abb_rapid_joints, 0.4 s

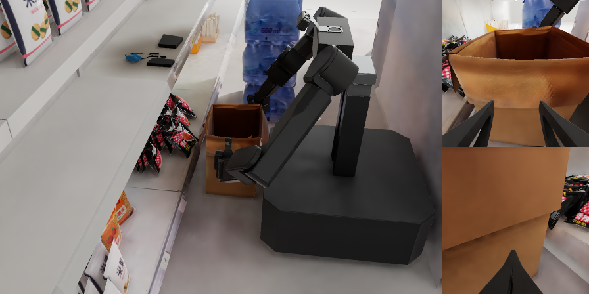R joints -24 41 75 -29 -20 33 -78, 339 -347 203, 54 84 -10, 84 -54 0, 0. L joints 38 -33 -88 70 29 -27 35, 344 28 286, 9 -99 -14, -100 -9 -2, 52. Camera 155 1563 1371, 12 -82 -56, -99 -14 0
T_ROB_R: MoveAbsJ [-24.0,41.4,74.9,-29.4,-19.7,33.1,-77.9], vmax, fine, tool0;
T_ROB_R: g_MoveTo 0.0;
T_ROB_L: MoveAbsJ [38.5,-32.6,-87.8,70.3,28.5,-27.2,35.1], vmax, fine, tool0;
T_ROB_L: g_MoveTo 52.1;

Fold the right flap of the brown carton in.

T_ROB_R: MoveAbsJ [-23.8,39.6,75.1,-26.7,-19.4,33.0,-79.1], vmax, fine, tool0;
T_ROB_L: MoveAbsJ [34.5,-22.5,-87.8,50.6,21.0,-28.8,51.3], vmax, fine, tool0;
T_ROB_L: g_MoveTo 51.9;
